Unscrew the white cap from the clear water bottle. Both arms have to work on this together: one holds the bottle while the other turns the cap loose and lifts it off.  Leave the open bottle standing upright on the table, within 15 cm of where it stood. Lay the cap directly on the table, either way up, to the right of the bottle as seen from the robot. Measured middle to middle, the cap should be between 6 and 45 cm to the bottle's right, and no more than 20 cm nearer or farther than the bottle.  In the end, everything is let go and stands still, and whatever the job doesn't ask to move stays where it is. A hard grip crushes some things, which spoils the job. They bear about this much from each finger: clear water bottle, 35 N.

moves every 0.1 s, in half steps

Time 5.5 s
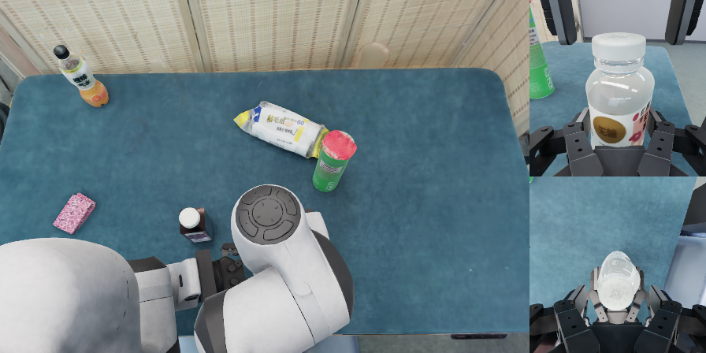C567 R500674278500600501520501402069e551551188 L503694279593532519521500402058e449560233

L501496496
L501496494
L501496494
L501496494
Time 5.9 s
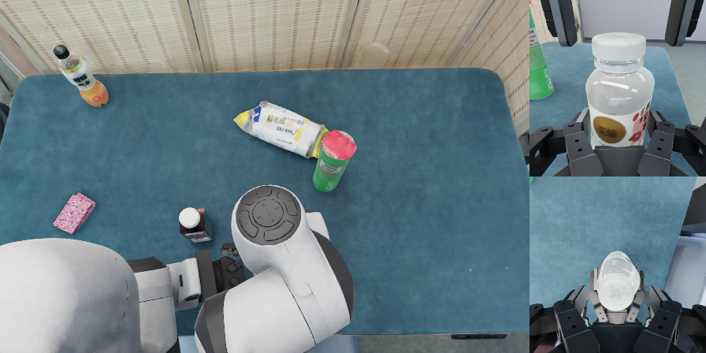C567 R501675278500600501520501402069e551551188 L503694279593532519520500402058e449559233

L499498496
hold
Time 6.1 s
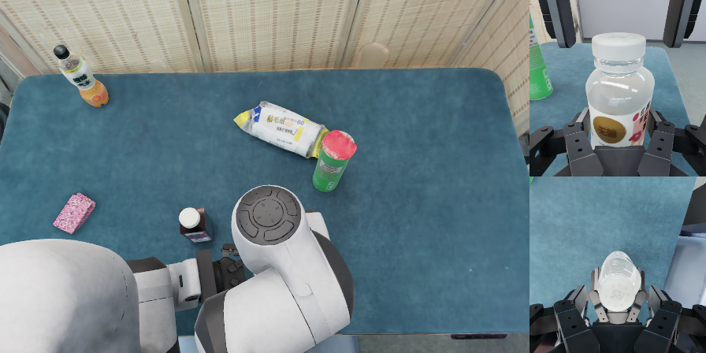C567 R501675278500600501520501402069e551551188 L503694278593532519520500402058e449559233

hold
hold
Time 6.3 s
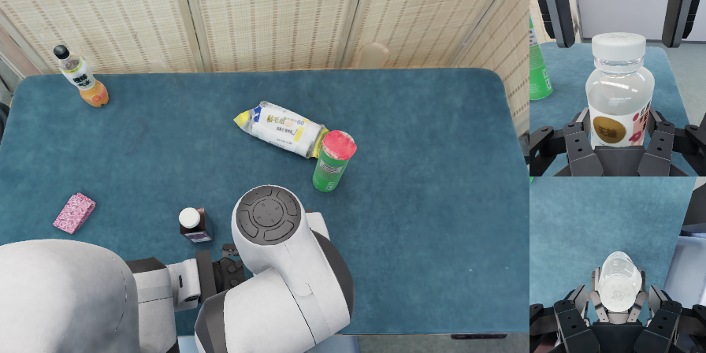C567 R501675278500600501520501402069e551551188 L503694278593532519520500402058e448559233

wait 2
R500498500498500500493
R500496500498500500493
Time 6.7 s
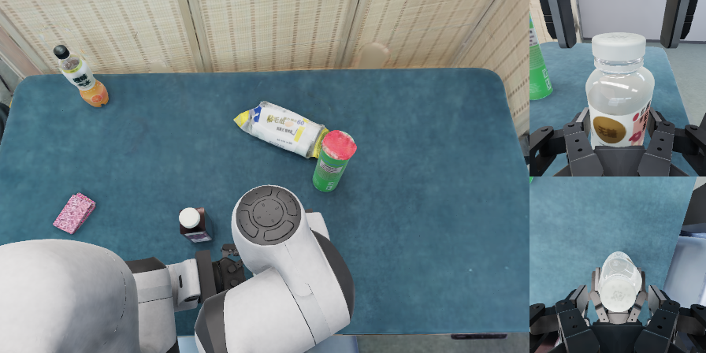C567 R501675278500600501520501402064e551551188 L503694278593532519520500402058e448559233

R500496500498498500460
R500496500498498500460
